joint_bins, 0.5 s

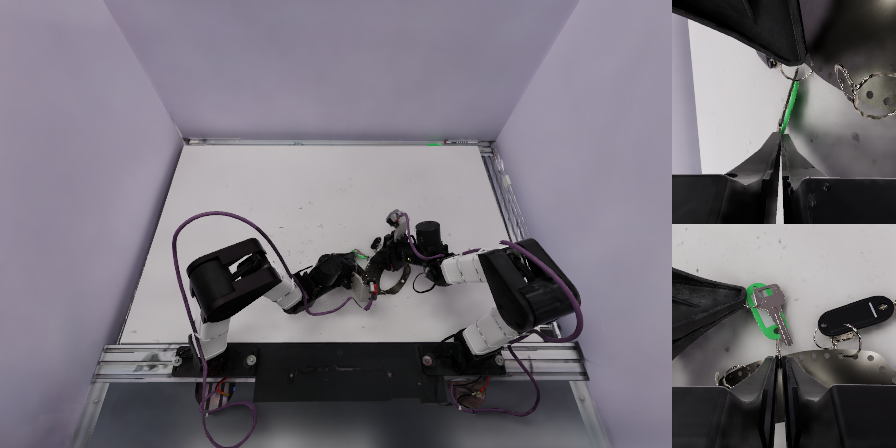R joints 18 93 24 31 -36 5, 275 -108 26, 43 75 -50, 64 -64 -42, 2. L joints -57 112 35 53 -5 64, 279 -43 27, 56 -71 -42, -55 6 -83, 3. Camera -110 11 854, 52 -1 -86, -1 -100 0

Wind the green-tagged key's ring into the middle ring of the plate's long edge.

128 128 128 128 128 128 0 128 126 132 118 128 127 0
